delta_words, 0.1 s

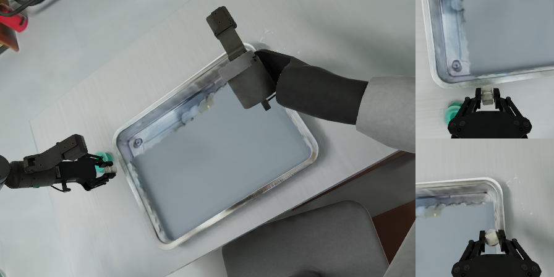R -218 739 342, -22 86 45, 90 0 44, 23. L -588 743 156, 41 90 15, 35 0 -94, 22. Camera 844, -39 89 25, 92 40 0

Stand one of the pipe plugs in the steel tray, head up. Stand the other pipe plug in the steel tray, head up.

R left 24 down 12 near 9 tipaway 0 close 14 L right 23 up 3 away 13 tipnear 3 cw 4 tipleft 7 close 14
